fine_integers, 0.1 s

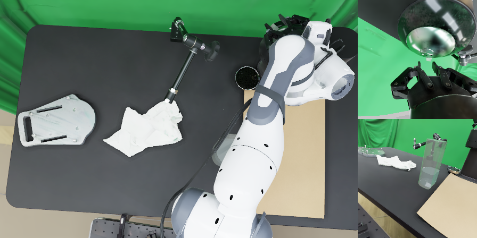R 832 -166 326, 69 38 -62, -62 75 -23, 38. Camera 331 45 1426, 16 3 -99, 13 -99 -1
83230,-16578,32583,-8743,20647,1117,3785

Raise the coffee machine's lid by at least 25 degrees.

82536,-16451,31507,-8694,20732,1067,3772
